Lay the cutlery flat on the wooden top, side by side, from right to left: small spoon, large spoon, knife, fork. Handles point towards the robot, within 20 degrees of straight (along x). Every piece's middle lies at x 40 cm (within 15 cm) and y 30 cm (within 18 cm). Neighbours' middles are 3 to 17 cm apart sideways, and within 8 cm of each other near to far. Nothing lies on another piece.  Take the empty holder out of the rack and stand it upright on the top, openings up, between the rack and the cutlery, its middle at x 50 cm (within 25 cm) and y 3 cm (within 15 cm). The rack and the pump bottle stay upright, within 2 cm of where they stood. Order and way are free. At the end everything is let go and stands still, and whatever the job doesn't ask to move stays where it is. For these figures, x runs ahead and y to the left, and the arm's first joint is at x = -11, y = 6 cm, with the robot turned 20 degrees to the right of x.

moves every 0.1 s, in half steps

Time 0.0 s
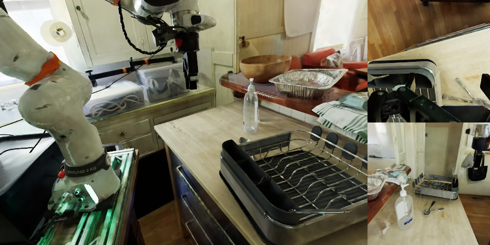C526 R502551402497597475488525596088e393457382

R517522510502492501495
R536546518506484501495
R546558524508478502500
R555572529508474502495
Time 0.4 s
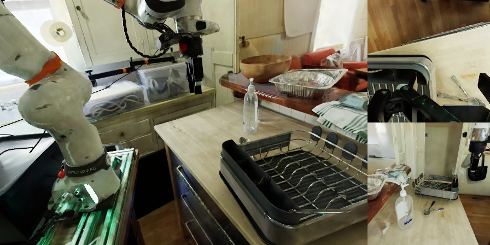C526 R506556405498597477482522596083e398456383

R559574529507472504495
R563576531508470502500
R565576531508470502495
R568574530510470503495
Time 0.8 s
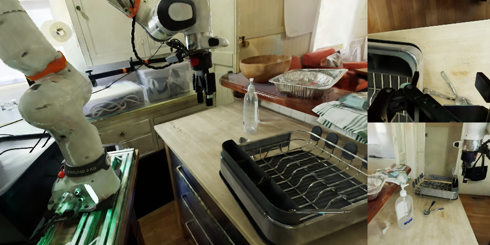C526 R514568409500598482469518593075e410454384

R570572531509470505500
R574570531507470504495
R575572534508468502495
R575572534508468502500
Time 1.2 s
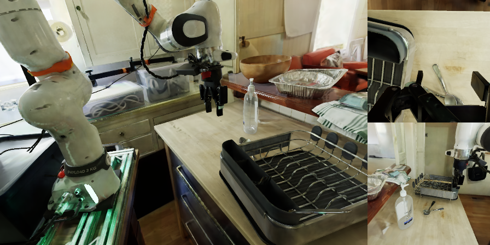C526 R522578414501599486456513589068e424454385

R575574534508470502495
R576574532508470502495
R578574533508470502500
R578574533508470502495
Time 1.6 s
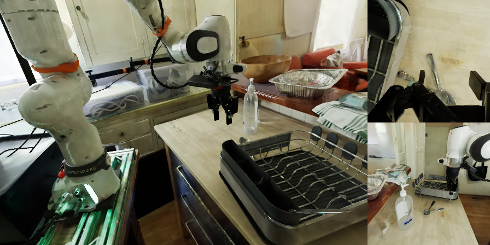C526 R530589418501600491444508582062e438457386

R579574531508468502495
R579574531509468501500
R578572529509470501500
R571566525509474501500
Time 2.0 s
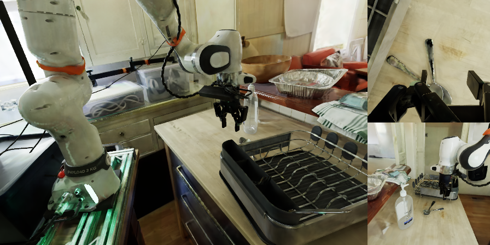C526 R538600423500600495432504574058e452463387

R565556519506478501500
R557544517504482500493
R550534513503484499493
R544526511504486498495
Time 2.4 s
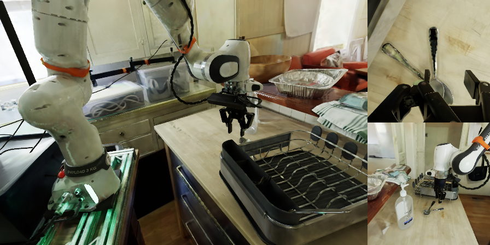C526 R544607426499600498427501568051e461468388

R539520508504488498500
R533516507504490498500
R531514506502490497500
R527512506502492497500
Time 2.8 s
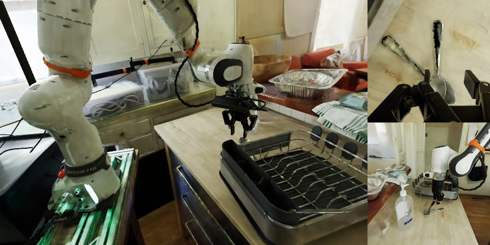C526 R547610427499600499424500565051e464470388

R527512506501492498500
R525512505501492498500
R523508504501494498500
R520504502501494498500
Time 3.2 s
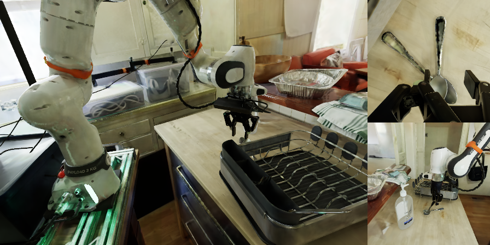C526 R548612427499600499423499564051e466472388

R518500501
R516498500
R514498499
R512498500
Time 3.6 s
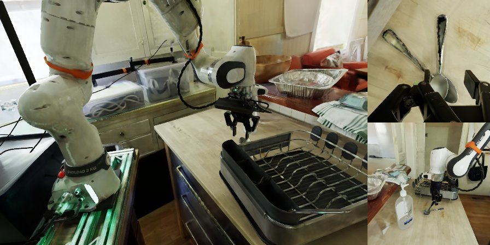C526 R549612428499600500422500563051e467472388

R510498499
R507500500
R504500500
hold
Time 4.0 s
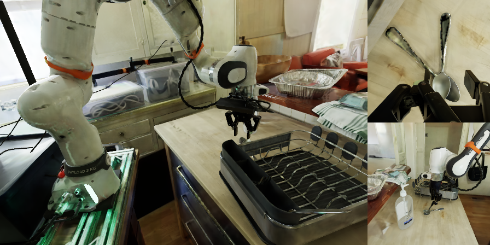C526 R550612427500600500422500562051e467472388

hold
hold
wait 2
R499522497500502500486
R499544495500502500486
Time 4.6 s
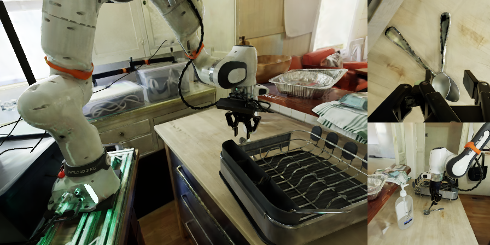C526 R550612428500600500421500562043e468473388

R499542495501504498488
R500550493501504498486
R501548494500506500488
R501544494498506499491
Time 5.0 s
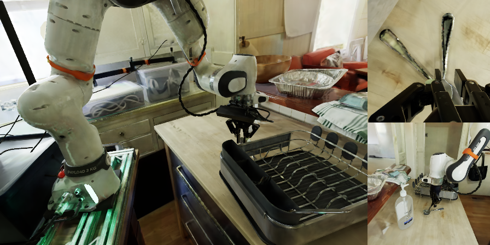C526 R549620427499600501421499562024e471476388

R503538495498506499500
R505532496
R504526498
R505524499
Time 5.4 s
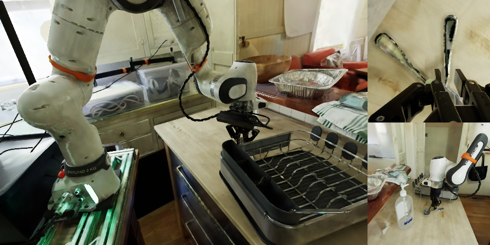C526 R549624426499600501421499562025e474479388

R504522500
R504516500
R504516500
R504514500
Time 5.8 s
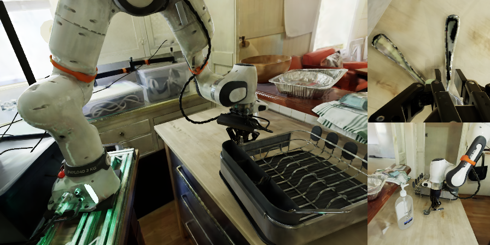C526 R549627427499600501422498562025e475480388

R503510499
R503508499
R503504499
hold
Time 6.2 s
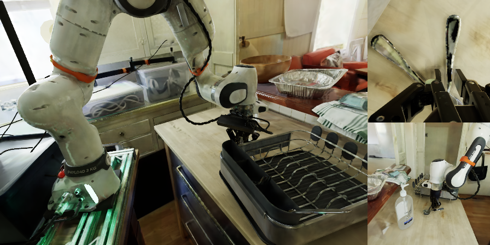C526 R549628426499600501422498562025e476481388

hold
hold
hold
hold
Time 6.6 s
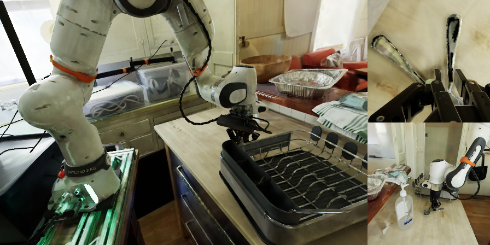C526 R550628426500600500423500563025e476481389

hold
hold
hold
hold
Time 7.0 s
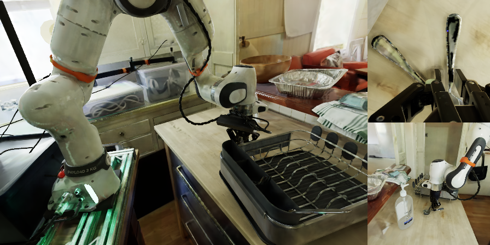C526 R550628426500600500423500564025e476481390

hold
hold
hold
R500498500500500500476
R500500500500500500476
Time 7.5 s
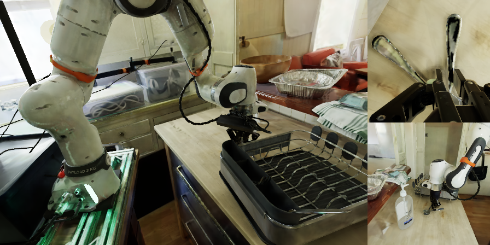C526 R550628426500600500423500564017e476481390

R500500500500500500479
R500500500500500500489
R500500500500500500493
R500500500500500500494
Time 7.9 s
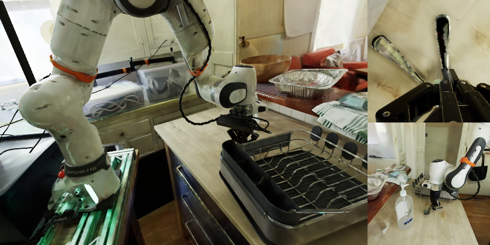C526 R550628426500600500423500564007e475480390

R500500500500500500494
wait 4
R497456510
R494412519
R492414518
R487430511
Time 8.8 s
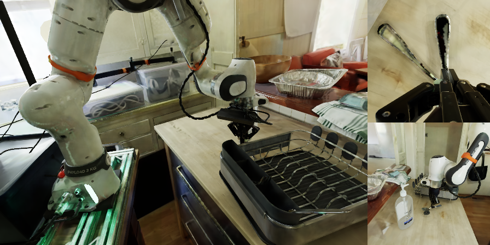C526 R552621429502600500422502563007e473478390

R481458501
R475484495500502507494
R473494494500502507494
R475496495500502507494
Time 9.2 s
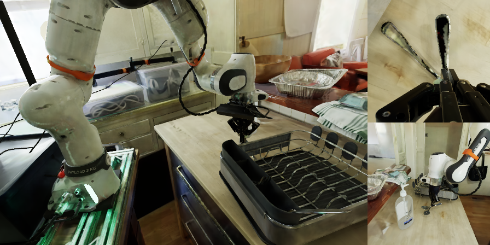C526 R551618429502600499423502563007e471476390

R481492496
R488490497
R494490499
R497494498
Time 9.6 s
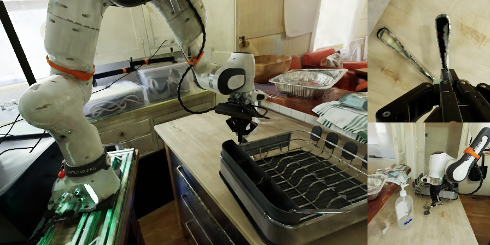C526 R549617429500600499423500564007e470475389

hold
hold
hold
hold
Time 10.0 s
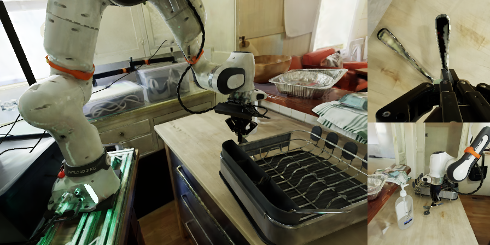C526 R549617429500600499423500563007e469474389

R503502502
R503502502
R503502502
R503502502
R503502502
R503502502
R503502502
R503502502
R503502502
R503502502
R503502502
R479502520503508499494
R456504537503516499494
R437504549501522498494
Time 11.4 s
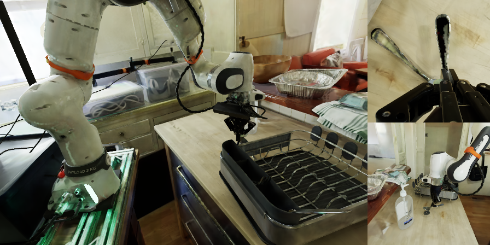C526 R547617431499600501425499566007e469474390

R422502556499528497494
R414496557499530497494
R412490553498530496494
R412488549498532496494
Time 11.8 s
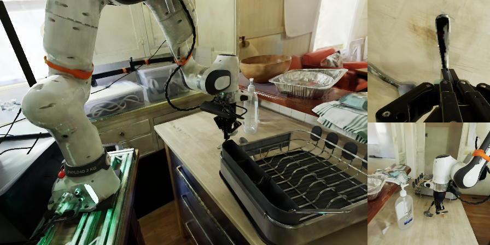C526 R535619441498600501434498575007e466473394

R413488547499532495494
R414488545499532495494
R414490545499532495494
R416490542499530495500
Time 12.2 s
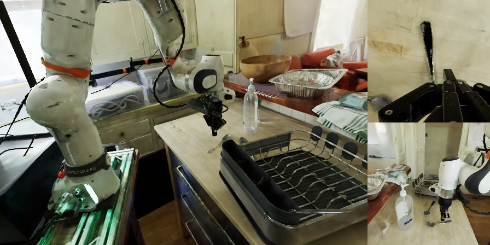C526 R523619451498600501445498583000e462470398

R438490527499524495500
R500500500500500500500
R500500500500500500500
R507500495
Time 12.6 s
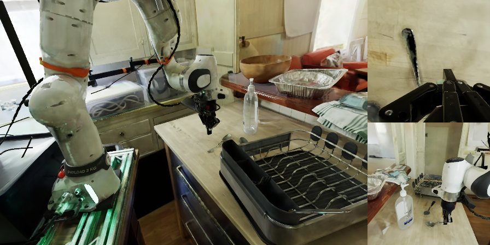C526 R519619454498600501448498585000e460469400

hold
R497504501
R497504501
R519500483498486499518
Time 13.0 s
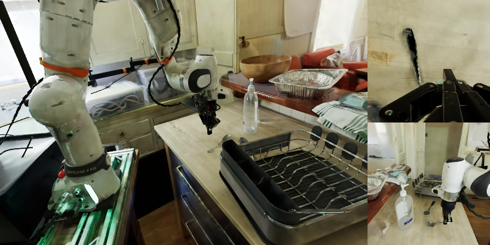C526 R519619453498600501447498585002e460470399

R542498467498472499518
R558496455497464498529
R567496448497462498519
R551500460497472498511
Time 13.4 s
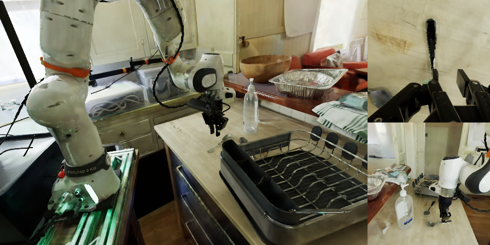C526 R526618448499600501435499576032e461470397

R530518476497482498494
R513532489496490500493
R505540496496492500495
R506540497
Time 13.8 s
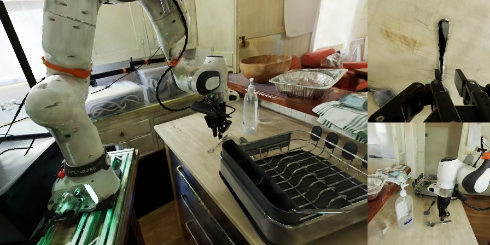C526 R528621446498600500432499573025e464472397

R510536499
R513530498
R513526501
R513524501
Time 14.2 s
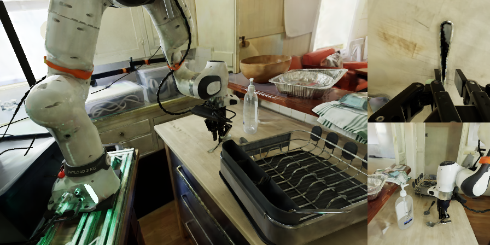C526 R528625446497600500431498572025e467474397

R512518503
R511518502
R511516502
R511514502
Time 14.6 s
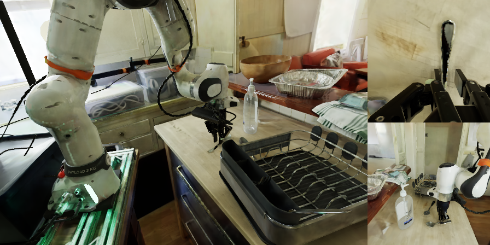C526 R528627446497600500431498572025e468475398

R511510502
R511506502
R511504502
R512504500
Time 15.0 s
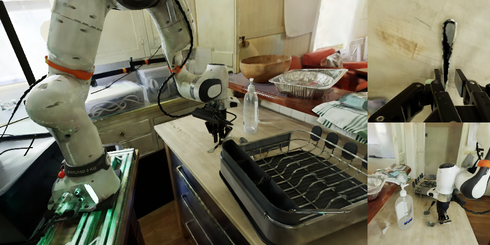C526 R528628446498600500430499572025e468476398

R509504501
R504504500
hold
hold
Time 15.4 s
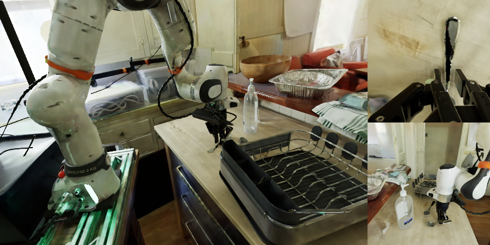C526 R529628446500600499430500572025e469476399

hold
hold
hold
R500500500502500501475
R498500499502500501475
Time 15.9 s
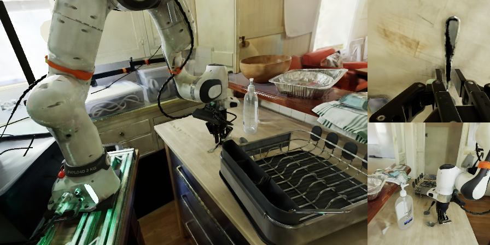C526 R529628446500600499430501572017e469476399

R498500499502500501478
R498500499502500501488
hold
hold
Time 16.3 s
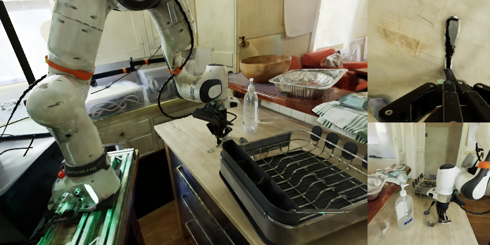C526 R529628446500600499430501572000e469476399

hold
hold
hold
R496498502
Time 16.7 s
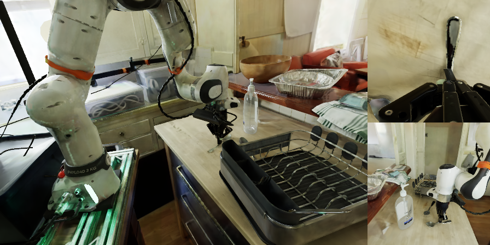C526 R529628446500600499431500572000e469476399

R496498502
hold
R494456510
R494412519
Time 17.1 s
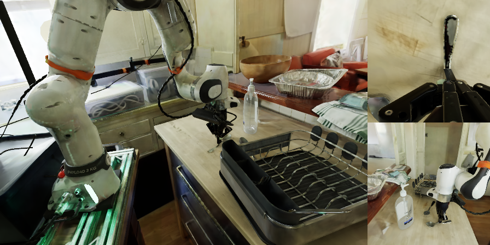C526 R529627447500600501430499572000e468476398

R494414515
R492428502
R490456490
R486480485495500501500
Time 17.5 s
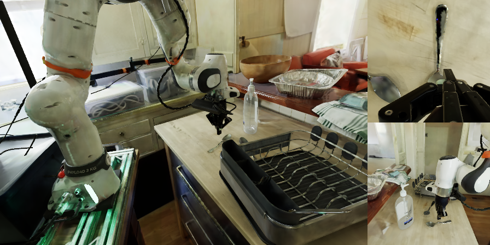C526 R530618450501600502430499572000e464472397

R487490483494502503500
R487492486494502503500
R493488489
R498488492
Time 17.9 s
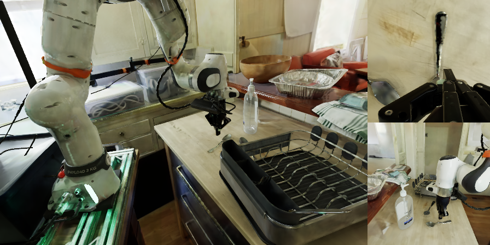C526 R529618449499600500430500572000e463471397

R499492495
R499496497
hold
hold
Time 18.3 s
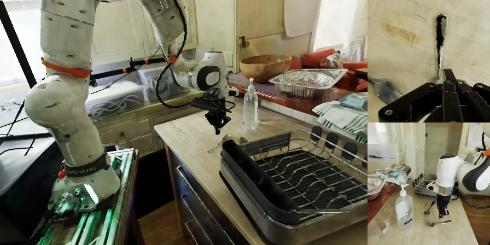C526 R528617448499600499431500572000e462470396

R501504503
R501502503
R502502504
R502502504
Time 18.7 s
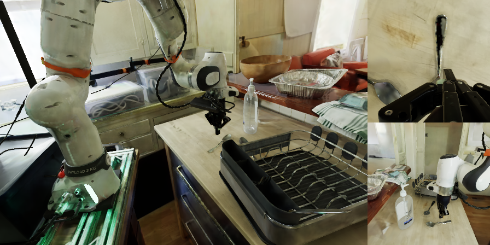C526 R528617448499600499431500572000e462470397

R502502504
R502502504
hold
R503502502
R504502500
R504502500
R503502502
R503502502
R503502502
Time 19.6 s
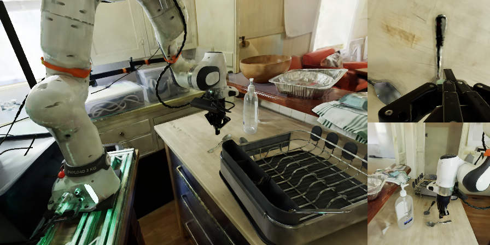C526 R528617448499600499431500572000e462471397

R506522501503500499515
R509540501503500499515
R511546502503500499513
R512550503501500498511
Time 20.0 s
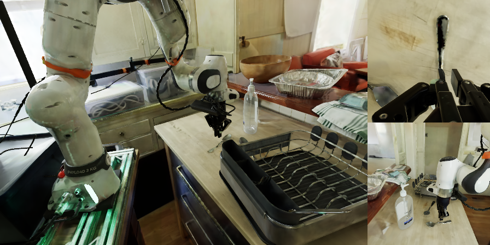C526 R528620448499600499431500573015e464472397

R511546504501500498509
R512540507502500497509
R510534506
R510526506
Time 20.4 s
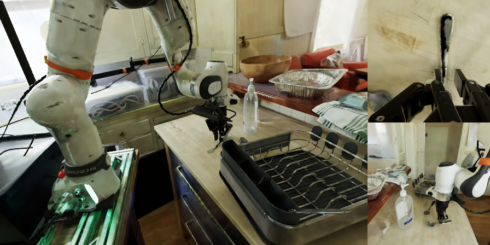C526 R529626447499600499432500573024e468475399

R509524505
R508522507
R508524507
R506522506
